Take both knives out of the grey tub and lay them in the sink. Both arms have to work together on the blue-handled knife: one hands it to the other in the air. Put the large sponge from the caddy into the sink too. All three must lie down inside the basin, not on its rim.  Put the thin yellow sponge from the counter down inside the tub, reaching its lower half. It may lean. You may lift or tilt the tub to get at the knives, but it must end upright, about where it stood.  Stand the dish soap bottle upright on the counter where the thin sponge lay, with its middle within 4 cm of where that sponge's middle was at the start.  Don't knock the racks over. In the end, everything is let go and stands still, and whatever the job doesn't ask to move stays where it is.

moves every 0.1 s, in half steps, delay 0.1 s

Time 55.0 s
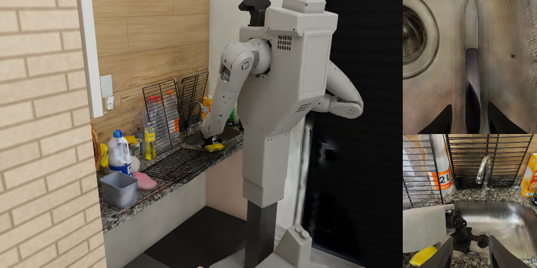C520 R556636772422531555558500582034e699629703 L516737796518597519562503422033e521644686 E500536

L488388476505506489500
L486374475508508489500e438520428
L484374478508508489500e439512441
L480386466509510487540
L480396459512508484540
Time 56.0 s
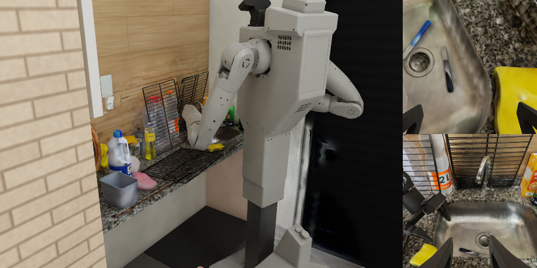C520 R557636772422531555558500582034e699629703 L512691773557577529545500411088e503651652 E500536

L498492400513518472500e475498411
L500496431508512481500e471494437
L497498456507508490500
L494502478
L503500492
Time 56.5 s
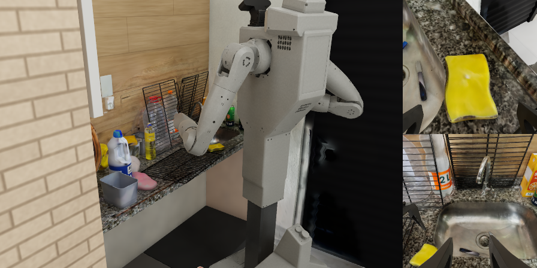C520 R556636772422531555558500582034e699629703 L510689755573562529536501407088e499651635 E500536

L506504495
L506504495
L506504495
L507504497
L504504498
L501504498
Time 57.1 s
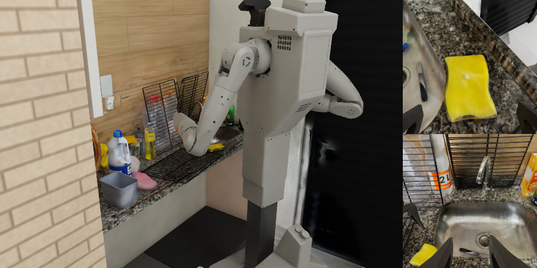C520 R556636772422531555558500582034e699629703 L510688754573562529535501407088e499651634 E500536

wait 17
L505516504497496500500
L508530506497492500500
L516554512497488500500
L522572511497486500500
L523568506498492499500e519510501
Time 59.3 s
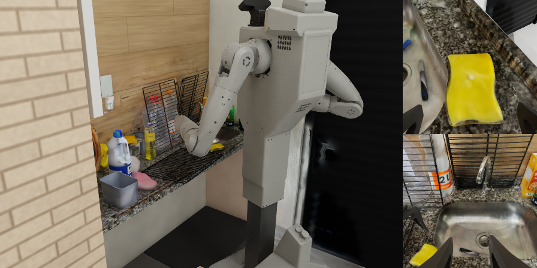C520 R556636772422531555558500582034e699629703 L512696757571562534542501409088e502652634 E500536

L519554504e509506504
L509542504
L500532510
L500522510
L501516508
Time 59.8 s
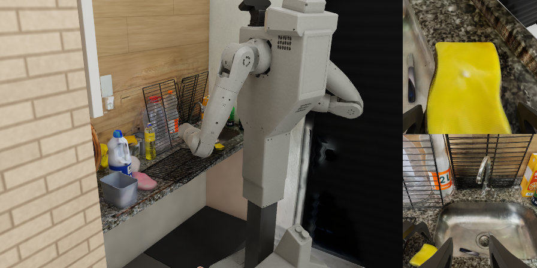C520 R556636772422531555558500582034e699629703 L516706757571561534543500410088e505653635 E500536

L499508504499498502460
L496504505499498502460
L496502502500498503460
L496502502500500503460
L496504502499500502460
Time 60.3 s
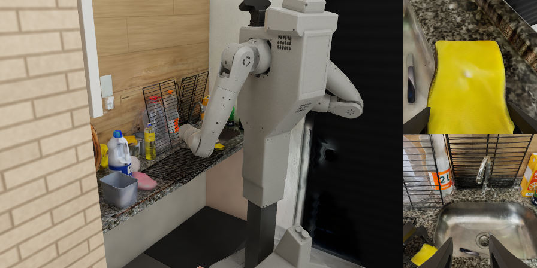C520 R556636772422531555558500582034e699629703 L516707757571562534543500410066e506653636 E500536

L498504503500500500460
L496502502
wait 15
R500504500
hold
hold
hold
hold
hold
hold
hold
hold
L500476500
L500448500
L499410494502500501490
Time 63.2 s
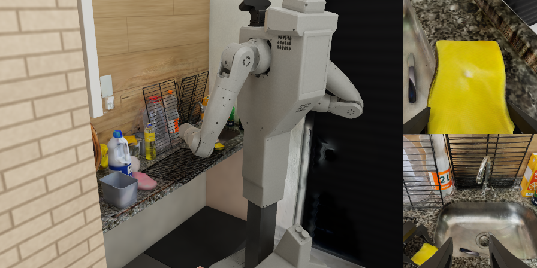C520 R556636772422531555558500582034e699629703 L517705758571562533543500410066e505653635 E500536

L492386487500498503490
L475400452498494506490
L465426425495492506490
L451458391491490509490
L445472377489488512490
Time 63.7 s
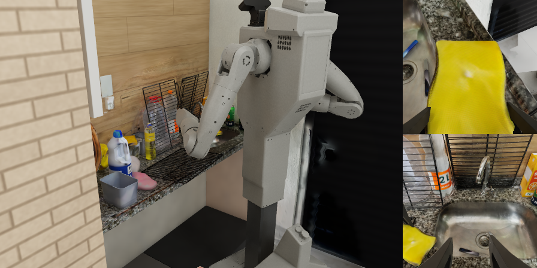C520 R557636772422531555558500581034e699629703 L510680749566565537547501412066e499649624 E500536

L444472372489488512490
L448470374492488511490e466446372
L450474381492488511490e470440377
L469488416491494509490
L473490421493494507490
